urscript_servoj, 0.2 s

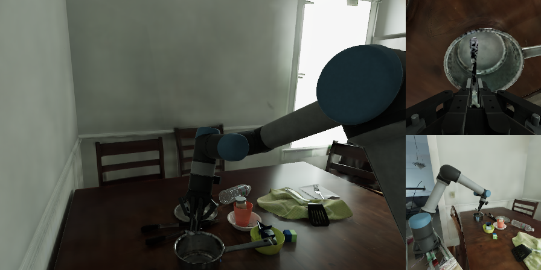R joints -196 -59 88 -107 -73 53, 646 23 145, -11 33 -94, -95 -33 -1, 7. Camera 196 566 593, 60 -77 -22, -78 -62 2
servoj([-3.4278, -1.0273, 1.5284, -1.8677, -1.2812, 0.9212])
rq_move(233)

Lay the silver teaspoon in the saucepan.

servoj([-3.4141, -1.0204, 1.5272, -1.8604, -1.2676, 0.9218])
rq_move(255)
